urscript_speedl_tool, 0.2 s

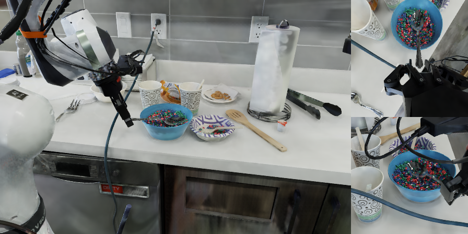R -150 437 794, 32 94 12, 35 0 -94, 48. Camera 513, 0 47 88, 100 0 0

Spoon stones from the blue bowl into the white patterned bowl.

speedl(in_tool([-0.001, -0.003, -0.002, 0.00, 0.00, 0.00]), a=5)
rq_move(230)
